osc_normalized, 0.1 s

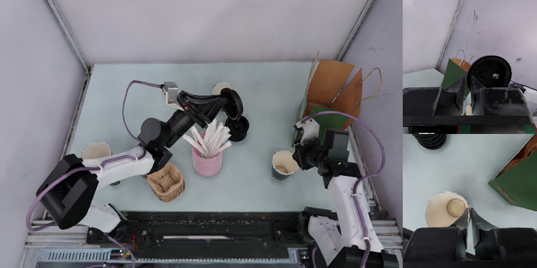R 235 -288 117, 67 29 -68, 41 -91 1, 5. L 285 -28 368, 52 -72 46, -84 -33 43, 11. Camera -171 7 957, 50 3 -86, 1 -100 -3

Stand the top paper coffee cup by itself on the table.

[0.001, -0.001, -0.002, 0.002, -0.005, 0.003, 0.58, 0.000, 0.000, 0.000, 0.000, 0.000, 0.000, 0.81]
